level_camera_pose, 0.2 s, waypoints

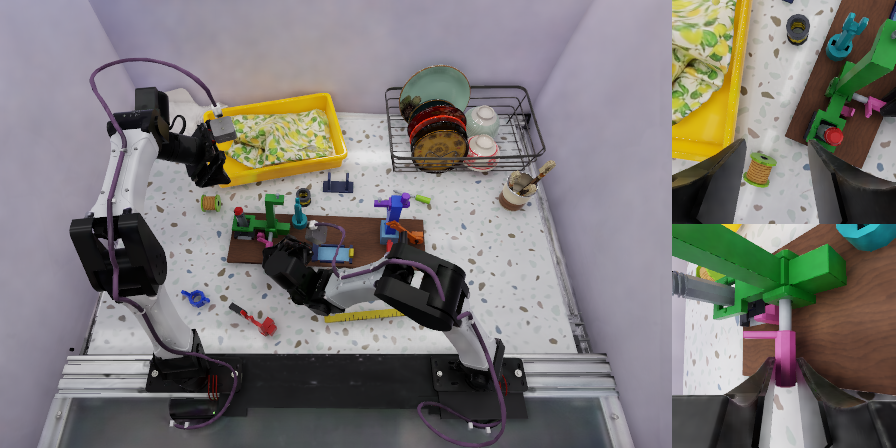R -152 922 438, -36 40 84, 70 71 -4, 16. L -248 769 570, 68 67 30, 36 6 -93, 51. Camera 966, 0 87 49, 100 -1 0
R462730360464540584570571496016 L438692392568567530536506407051

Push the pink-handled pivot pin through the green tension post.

R462731361464539585569572497000 L438692392568567531536506407051
